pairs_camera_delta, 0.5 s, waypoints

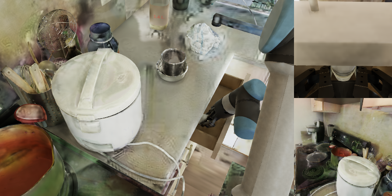R 246 91 1040, -39 42 82, -48 66 -57, 40. Camera 905, 0 -66 -75

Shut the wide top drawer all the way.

position x=-2 y=+2 z=+1 rotation rx=-0.3 ry=+0.0 rz=+0.0 grip=+14
